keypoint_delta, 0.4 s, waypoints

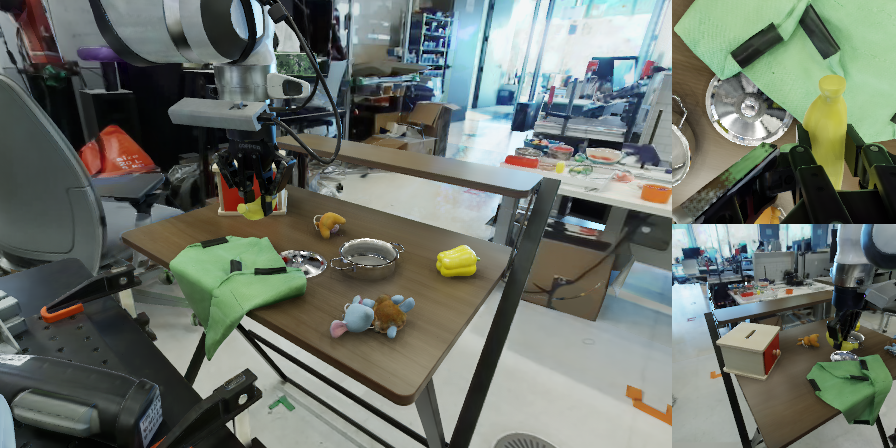R -122 228 590, 3 100 1, -92 3 38, 28. Camera 325, 1 40 92, 100 -3 0

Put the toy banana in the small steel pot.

R668511472466502508518500486
